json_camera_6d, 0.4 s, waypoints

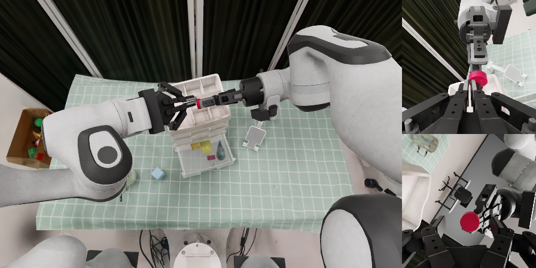R 9 -85 589, -98 22 2, 2 17 -98, 65. L -30 -88 580, 77 -29 57, 23 96 18, 3. Camera 848, 1 -38 -93
{"right": {"position": [0.009, -0.085, 0.589], "rotation": [0.220, 0.960, 0.173, 0.023, 0.173, -0.985], "gripper": 0.065}, "left": {"position": [-0.030, -0.088, 0.580], "rotation": [0.592, 0.007, -0.806, 0.228, 0.958, 0.176], "gripper": 0.003}}

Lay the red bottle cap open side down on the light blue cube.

{"right": {"position": [0.009, -0.084, 0.588], "rotation": [0.220, 0.960, 0.173, 0.023, 0.173, -0.985], "gripper": 0.006}, "left": {"position": [-0.031, -0.088, 0.580], "rotation": [0.594, 0.007, -0.804, 0.228, 0.958, 0.176], "gripper": 0.000}}
